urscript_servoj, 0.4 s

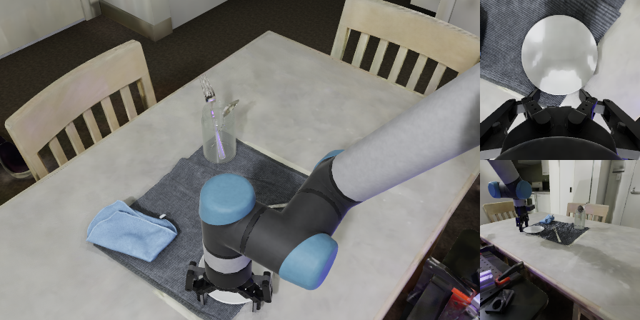R joints -174 -69 127 -148 -90 65, 447 179 17, 0 0 -100, -86 -51 0, 85. Camera 161 497 803, 45 -54 -71, -77 -63 0
servoj([-3.0403, -1.2034, 2.2120, -2.5807, -1.5725, 1.1390])
rq_move(0)

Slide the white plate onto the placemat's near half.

servoj([-3.0860, -1.1953, 2.2028, -2.5785, -1.5738, 1.0936])
